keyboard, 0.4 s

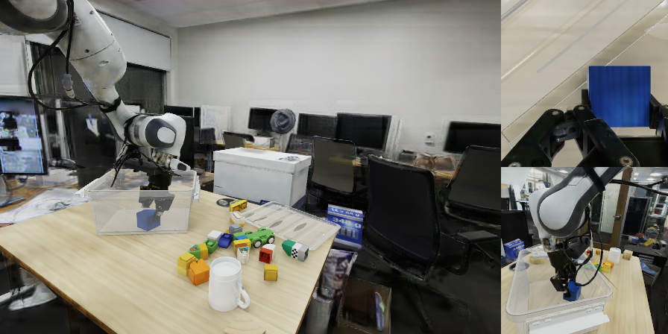R -308 375 737, -17 94 -30, -87 0 49, 52. Camera 412, 2 24 97, 100 -6 0

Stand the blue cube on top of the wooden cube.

> d1 r91 w8 x40
